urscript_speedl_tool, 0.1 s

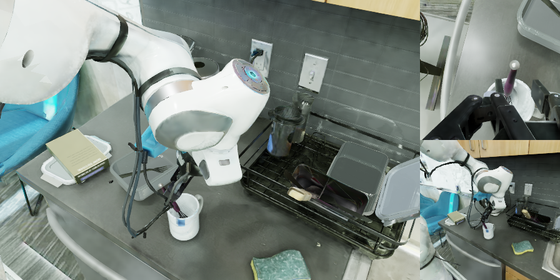R -79 554 472, -41 90 16, 35 0 94, 40. Camera 695, 0 66 75, 100 0 0

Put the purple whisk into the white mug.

speedl(in_tool([0.011, -0.008, -0.131, 0.00, 0.00, 0.00]), a=5)
rq_move(141)
